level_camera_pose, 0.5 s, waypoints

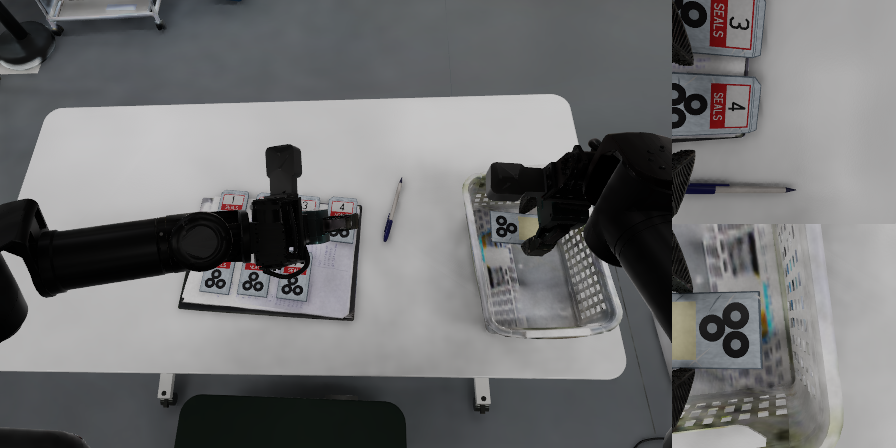R 279 790 335, -10 99 10, 9 -10 99, 57. L -60 808 369, 30 84 45, 95 -29 -10, 64. Camera 858, -6 91 41, 100 7 0
R570698334490599510509490599057 L485702342530584545595471490064

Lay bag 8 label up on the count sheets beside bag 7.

R561673331462586535497461592042 L484693333562576521578437498063
